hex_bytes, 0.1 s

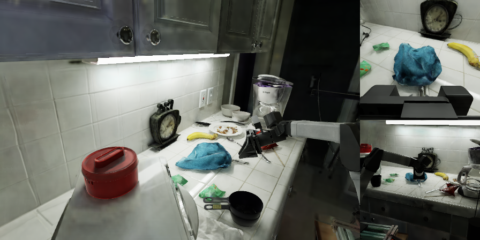R 290 460 785, -87 45 18, 21 2 98, 29. Camera 507, 1 36 93, 100 -3 0

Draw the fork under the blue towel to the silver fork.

7EF7F483F80E7FC7FB9D5
